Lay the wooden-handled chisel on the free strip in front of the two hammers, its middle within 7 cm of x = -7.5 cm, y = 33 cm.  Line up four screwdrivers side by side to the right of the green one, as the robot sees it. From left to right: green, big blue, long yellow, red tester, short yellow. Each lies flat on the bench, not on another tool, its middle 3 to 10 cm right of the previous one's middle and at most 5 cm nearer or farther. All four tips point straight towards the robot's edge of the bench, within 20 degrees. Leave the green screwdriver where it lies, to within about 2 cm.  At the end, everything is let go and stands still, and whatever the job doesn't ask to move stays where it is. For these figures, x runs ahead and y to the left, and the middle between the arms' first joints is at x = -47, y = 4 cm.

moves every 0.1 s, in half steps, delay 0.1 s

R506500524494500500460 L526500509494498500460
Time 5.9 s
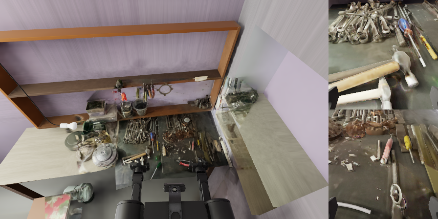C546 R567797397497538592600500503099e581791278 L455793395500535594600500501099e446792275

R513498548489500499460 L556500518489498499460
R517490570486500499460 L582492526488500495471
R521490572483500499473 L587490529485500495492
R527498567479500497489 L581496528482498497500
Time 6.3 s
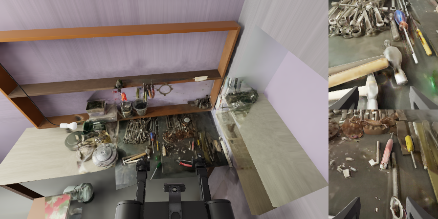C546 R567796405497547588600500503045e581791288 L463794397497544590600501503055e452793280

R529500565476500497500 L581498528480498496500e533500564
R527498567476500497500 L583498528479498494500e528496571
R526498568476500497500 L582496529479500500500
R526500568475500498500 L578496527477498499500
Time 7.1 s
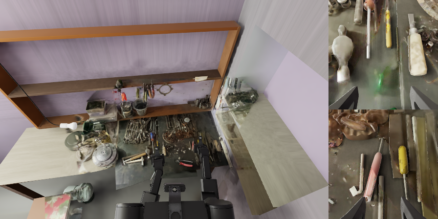C546 R574795429497573568600501503037e585783321 L489795405493571570599500510056e466791305

R518522535490500498500 L555504520490500498500
R512524519493498498500e510486520 L536506511494502500500e493488538
R520528528489500499500 L539508519493500501500e499484547
R518512524495500497500 L536502516496504501500
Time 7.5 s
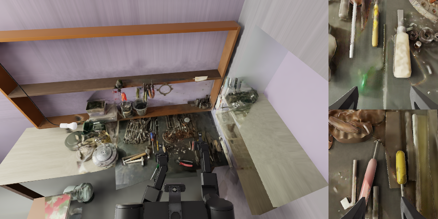C546 R576799435497577563600501503037e585779328 L497796408493576565599499512056e468788313

R520514525 L520514525
R517522519 L517520522e488486532
R519528515 L517524522e485484537
R519518512 L513510523501504507500
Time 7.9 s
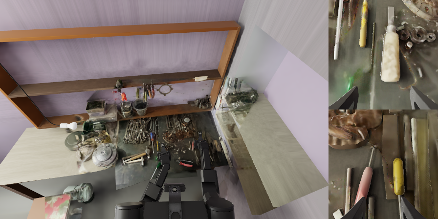C546 R577801439498578563600501502037e586777332 L501799411494577563599497512056e468786318

R516510512 L499514517
R516508512 L495516512
R515510511 L498514513e474488525
R515510511 L498508515e471486531
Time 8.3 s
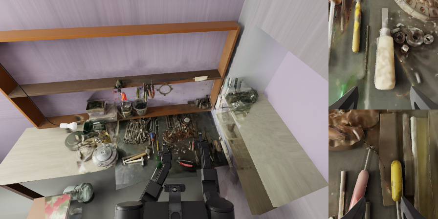C546 R578804441498578562600501502037e586775333 L503802414494578563599498512056e466785322

R516512509 L490504519504504507500
R515510511 L496510514
R515506508 L495512507
R512502505 L497506505e485492516
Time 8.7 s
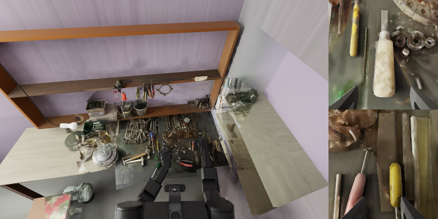C546 R579806443497578562600501502037e586775335 L502803416494577563599499511056e463783325

R511498504 L497498505e485492516
R511498504 L492494509502502506500
R511498504 L496498504
R511498504 L496498504
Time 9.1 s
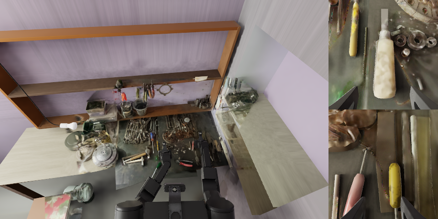C546 R579806443498579562600501503037e587774335 L502803416494577563599499511056e462782326

R510496502 L496498504
R504498502 L497498503
hold
hold
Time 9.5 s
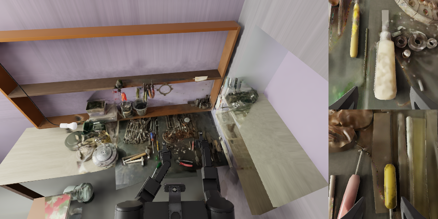C546 R581806443498579562600500503037e588774335 L502803417494577563599499511056e462782327

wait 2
R504512507 L499514514
R509524513 L497528527
R509524508 L500526518
R511528506 L501522513e495490518
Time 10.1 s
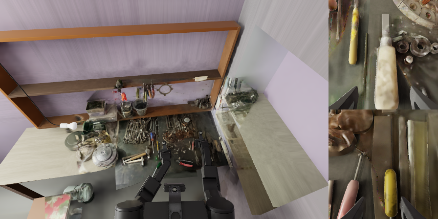C546 R581808445498578563600500503037e588773337 L501806420493576564599501510056e462781328

R511526512 L508518515e493488519
R508526512 L502514517500504503500
R508516506 L498518510
R506514500 L500522506
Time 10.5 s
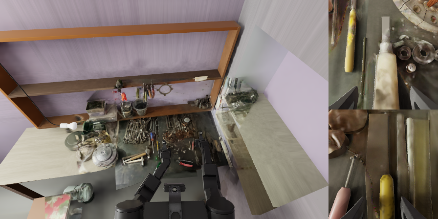C546 R582812448498578563600501503037e588770339 L501808423493576564600500510056e461779331

R506510500 L500518506
R504504502497500500485 L502512506
R504500502499500499485 L505510506e493490517
R504502504500500500492 L507508505e492488518
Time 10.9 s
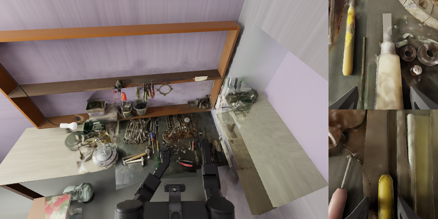C546 R582813448497579562600501503026e588770340 L501812424493577564600500510056e461779332

R502512506 L500502506
R503512503 L501504501
R501506499 L503508497
R502506496 L503506497
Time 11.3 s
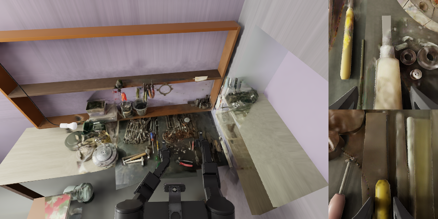C546 R583814449497578562600501503021e588769342 L501812425493577564600501510056e460778334

R502506496499500499479 L504504496499500499460
R502506496499500499479 L504504496499500499460
R502506496499500499483 L503502497499500499460
R502506496500500500483 L503502497499500499467
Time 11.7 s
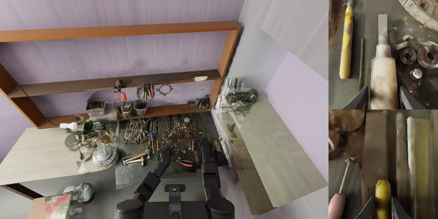C546 R582814449497578562600501503018e588769342 L501812425493577564600501510034e460777334

R502504496500500500483 L503502497499500499467
R502504496 L503502497499500499467
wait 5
R500504497
R500504497
R500504497
hold
R500504497
R500504497
R499504499
hold
R499476499 L499472496
R499450499 L499444490
R492430497 L492420488507508502490
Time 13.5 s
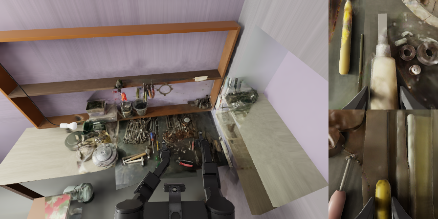C546 R582813448498580560600500504018e588769341 L501811423494579560599500510034e459777335

R487414498508500501490 L482414486511512501490
R472426487510500502490 L459430481511514501490
R461448474508500503490 L449448473508518501490
R447472461505498503490 L439474461506518500490
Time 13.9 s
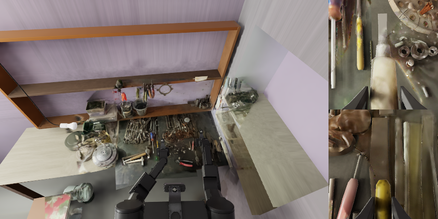C546 R582803444500580560600498503018e588772337 L498798420499578562600500502034e450777333

R439480458505496503490 L433486458506518500490
R427478460507496505490 L433490458506520500490
R426476462507496505490 L430486463507520502490
R430476460507496505490 L428484465507522502490
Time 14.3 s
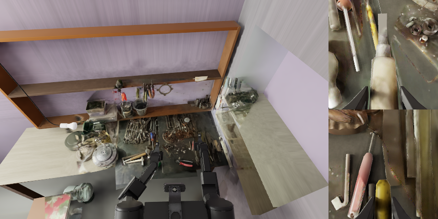C546 R577803435500580559600498502018e586778329 L489798412508579561599499488034e436778326

R430478460507494505490 L430484463506522500490
R427480457507494505490 L429486462506522500490
R429480456505496503490 L429486462504522502490
R429480456505496503490 L427488460505524503490
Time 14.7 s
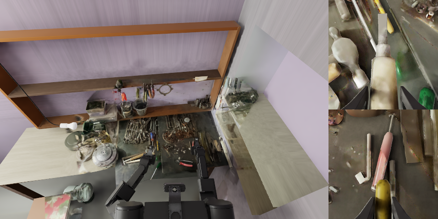C546 R568803424499580560600498503018e581784320 L475798403521578559595498469034e416773316

R427480457507494505490 L429486462507524502490
R430480458505494506490 L427490460505522503490
R432482456504496504490 L429490462503524503490
R432480456505496503490 L431490462503524503490
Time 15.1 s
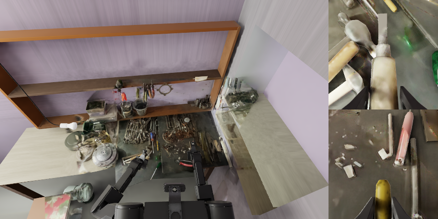C546 R559803414499580560600498504018e577788311 L463797395532577554587498451034e400765307

R428480455505496506490 L426492464504522504490
R430480455505496506490 L426496462503522503490
R432480456505496506490e478510469 L423500461501520504490
R433480455505496506490e483508472 L418504465500518506490
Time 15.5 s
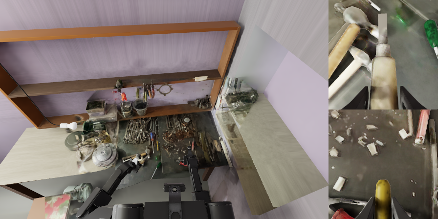C546 R550803404498580560600498505018e572791303 L453795386543576548576498435034e388753299

R435482454504494504490 L420504464500518506490
R439484452503496503490 L418504465501516504490
R433482455504496504490 L420504464500514503490
R429488456504496507490 L420516467498512504490
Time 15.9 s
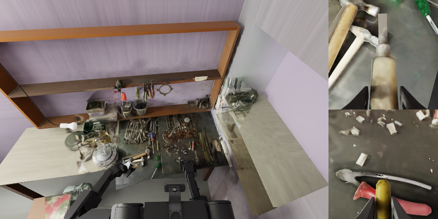C546 R542803394499580560600497506018e570792296 L441795378550576542565499424034e380741294

R436496458504498507490e483504472 L422524470498512504490
R449514473504498507490e500502484 L437544483498508507490
R462522491503494503490 L454552496500506506490
R484528500 L476548500
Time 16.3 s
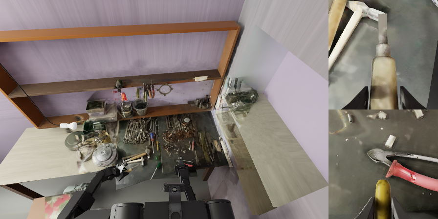C546 R533805386496578562600500507018e567793290 L430800373553577537557500418034e377734291

R491530502 L491544505497500500490e514532506
R493526504 L502534509e515534505
R494518505e520498514 L502524511
R495516507e524498518 L496514514
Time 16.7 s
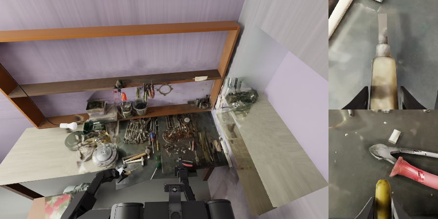C546 R532809386495579561600501507018e567793289 L428808372553578534555498417034e379738292

R496512511 L495512512
R494508514 L501512513
R489504515 L502512511
R491506514 L502514511
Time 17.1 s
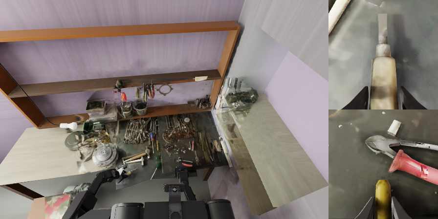C546 R532813385496579561600500507018e571793290 L427811373553578534556499417034e380740292

R492506515e512498519 L501516510
R492502512e512498519 L502510509
R495496515 L502504506
R493494517503498500520 L502500506503502500522
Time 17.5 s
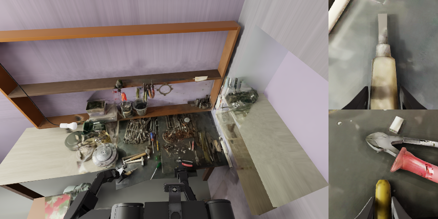C546 R532815385495579561600500508018e572793290 L427813373553578535556499417034e380742293

R493494517503498500520 L504500507503502500522
R495496515501498501518 L502500506503500500520
R498494515 L502502506
R501496513 L504504502
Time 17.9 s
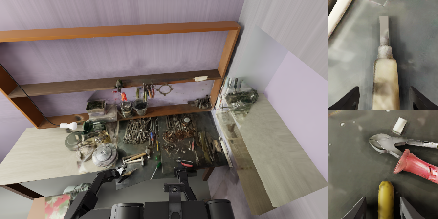C546 R531815386494579561600501508036e572793291 L427812374553577535556500417053e380742293

R499494511 L503502500
R499496508
R500496506
hold
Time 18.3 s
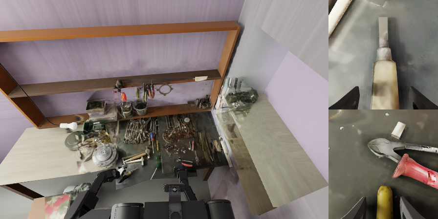C546 R531814387494579561600501508036e572793292 L428813374553577535555500417053e381742293

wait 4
R500474500 L500472500
R500450500 L500444500
R501426510504502499500 L505420503503496500500
R500416516506504500500 L500410506504490502500
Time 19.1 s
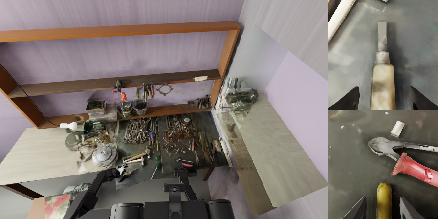C546 R532811386495581558600500508036e572792294 L428808375553577536558498418053e380740293

R505428530503504503500 L520426517503486500500
R510440542503506503500 L539446526501482501500
R521458554500508503500 L554464543503480497472
R528476556497510503500e506486558 L570472555505480493472
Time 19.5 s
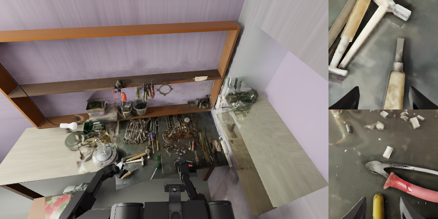C546 R534800392497581558600500506036e572791302 L427798380543580543570501429048e378737292

R529494554493510501500e508484557 L574482560506476492484
R535502555490510498500 L570482558505474493500
R538502555489512499500 L568486555504472496500
R538500555492512499500 L569484559504472496500
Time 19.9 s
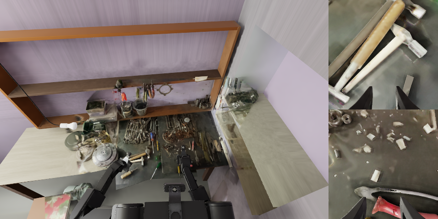C546 R538797401499583556600501501036e573789312 L435797390534579551583500444025e384748296

R538498555492512499500 L573486555503474495500
R538502552489512499500 L569486557504472496500
R538500555490512501500 L566486556503470495500
R538500555490512501500 L569488557503472495500
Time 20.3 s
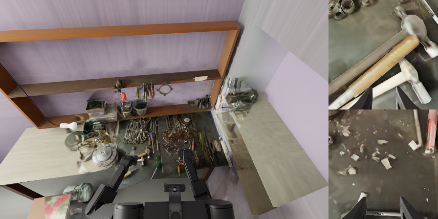C546 R545796413503587550600500494036e573784324 L444796404517578560595502470025e398762307

R539502553490512501500 L565490558503472495500
R538502555489512502500 L557498559500470497500e588540563
R538502552490512501500 L555502559499472499500e590532562
R536500553490510501500 L560504559498474494500
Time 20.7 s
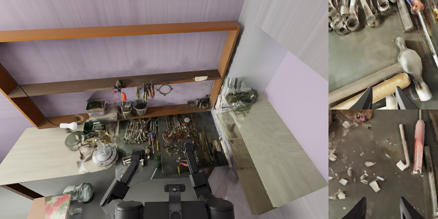C546 R551795424505590544599501487036e574778334 L454794415503577564600502492025e413770319

R537506550490510501500 L552506558499476496500
R541508552492510499500 L549508558499478499500
R538520543493506501500e515466538 L548518554497482500500
R538530533493506501500 L547522547497488500500
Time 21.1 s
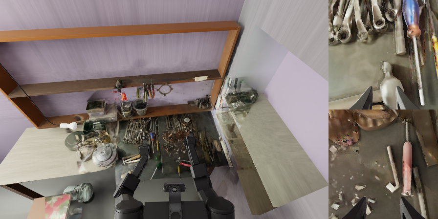C546 R557795435507591540598501482036e574772343 L463795426493576564599500510025e429773330

R533530516493504498500 L529520530497492500500
R519532507 L521522521
R514530506 L517520519
R517528504 L522516518
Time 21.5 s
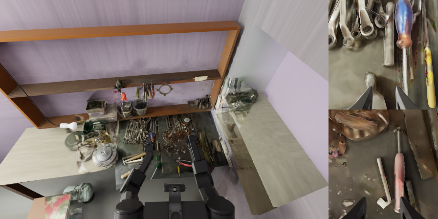C546 R562800439507592538598500480036e577768346 L468799432490577563599501515025e437772336

R515522502 L522512515
R513516502 L518510514
R508512501 L515510511
R508512501 L516508509
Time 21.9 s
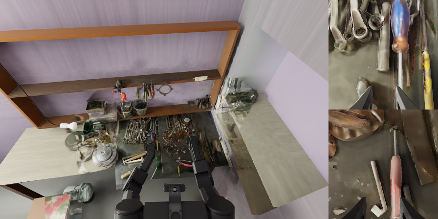C546 R564804440508593537598500480036e577768346 L470802435489577563599501516025e441772338

R508512501 L518506511
R508514501 L518506511
R508510501 L515504508
R507506499 L511502504
